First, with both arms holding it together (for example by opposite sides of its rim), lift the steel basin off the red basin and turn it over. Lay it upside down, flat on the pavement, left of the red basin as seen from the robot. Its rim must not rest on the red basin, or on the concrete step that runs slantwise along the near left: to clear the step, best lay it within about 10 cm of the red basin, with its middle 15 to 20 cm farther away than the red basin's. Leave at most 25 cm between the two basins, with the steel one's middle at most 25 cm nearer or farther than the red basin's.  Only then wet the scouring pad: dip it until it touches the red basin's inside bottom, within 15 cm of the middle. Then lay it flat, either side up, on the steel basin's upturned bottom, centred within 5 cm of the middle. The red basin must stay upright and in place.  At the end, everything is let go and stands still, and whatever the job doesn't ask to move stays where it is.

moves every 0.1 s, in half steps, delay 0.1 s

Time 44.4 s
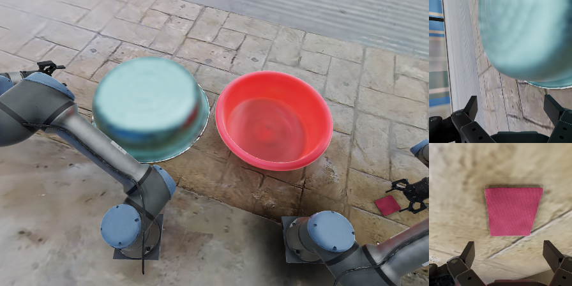C561 R710774324450585483533501406088 L327712458564546561471589465087

R511500499
R510500498
R510500498
R510500498
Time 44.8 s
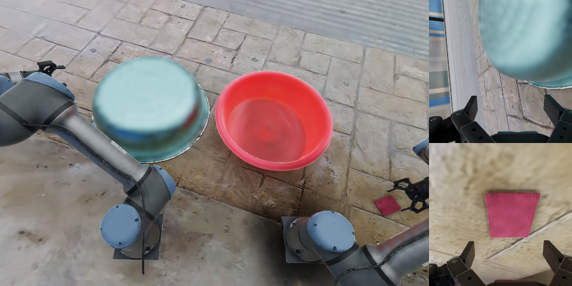C561 R712773324450585483533501406088 L327712458564546561471589465087

R508500496
R507500498
R505500497
R504502498
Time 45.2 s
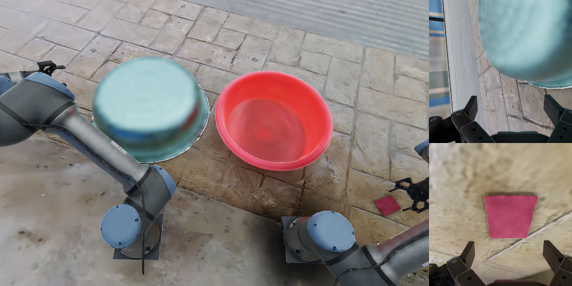C561 R713773324450585483533501406088 L327712458564546561471589465087

R505502497
R505502497
R505500497
R504500498
